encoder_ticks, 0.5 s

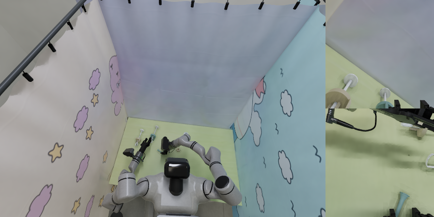R joints 56 120 -122 -50 -114 -55 -232, 329 86 26, 2 49 -87, 100 -3 1, 34. L joints 18 -109 117 74 7 28 -65, 389 204 115, 92 -33 -21, -12 -75 65, 40. Camera -91 44 1321, 55 3 -84, 4 -100 -2
2687,3418,663,1485,754,1425,-587,34,2251,808,3378,2895,2128,2362,1306,40

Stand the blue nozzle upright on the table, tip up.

2749,3444,618,1572,826,1483,-603,33,2251,808,3378,2895,2128,2362,1306,40
